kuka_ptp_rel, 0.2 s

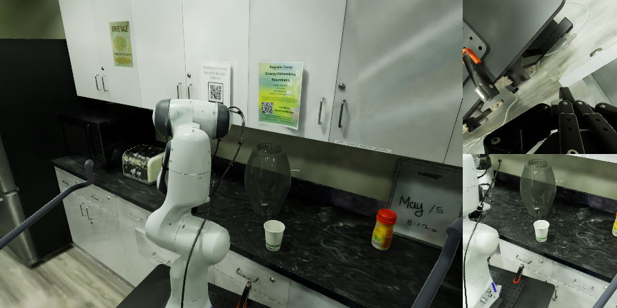R joints -1 10 32 -148 -5 137 83, 294 203 45, -29 -13 -95, 69 65 -30, 0. Camera -542 -394 841, 84 40 -36, 43 -90 0

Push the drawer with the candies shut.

PTP_REL {A1 3.20, A2 1.61, A3 -0.04, A4 1.08, A5 -3.34, A6 0.39, A7 3.43}
GRIP(0.4)
